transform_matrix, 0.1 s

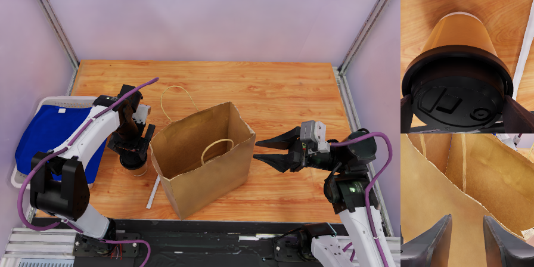R 164 -122 343, 18 98 4, 97 -18 17, 30. L 266 244 110, 13 -3 -99, -22 -98 0, 72. Camera -162 11 959, 51 2 -86, 2 -100 0
right matrix: -0.178 0.968 0.175 0.164 -0.008 -0.180 0.984 -0.122 0.984 0.174 0.040 0.343; gripper: 0.030
left matrix: 0.967 -0.219 0.130 0.266 -0.217 -0.976 -0.033 0.244 0.134 0.004 -0.991 0.110; gripper: 0.072

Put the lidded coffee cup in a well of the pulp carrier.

right matrix: -0.178 0.968 0.175 0.164 -0.008 -0.179 0.984 -0.122 0.984 0.174 0.040 0.343; gripper: 0.031
left matrix: 0.967 -0.220 0.126 0.266 -0.217 -0.976 -0.031 0.244 0.130 0.003 -0.992 0.121; gripper: 0.060
